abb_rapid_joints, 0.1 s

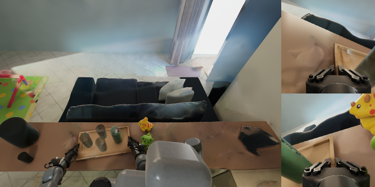R joints -2 72 -73 119 90 25 77, 403 161 20, 74 43 -52, 22 -88 -41, 13. L joints 146 -42 -85 -109 -90 7 14, 303 559 19, 86 0 -51, 23 -89 39, 12. Camera -48 57 1104, 66 3 -75, 8 -100 3
T_ROB_R: MoveAbsJ [-2.3,72.3,-72.7,119.1,90.1,24.9,76.8], vmax, fine, tool0;
T_ROB_R: g_MoveTo 13.5;
T_ROB_L: MoveAbsJ [146.3,-42.1,-85.2,-108.7,-89.5,7.4,13.8], vmax, fine, tool0;
T_ROB_L: g_MoveTo 12.3;

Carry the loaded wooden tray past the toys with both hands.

T_ROB_R: MoveAbsJ [-2.6,72.6,-73.1,118.6,90.3,24.6,76.6], vmax, fine, tool0;
T_ROB_R: g_MoveTo 0.0;
T_ROB_L: MoveAbsJ [146.5,-41.9,-84.4,-109.4,-89.9,7.8,13.5], vmax, fine, tool0;
T_ROB_L: g_MoveTo 0.0;
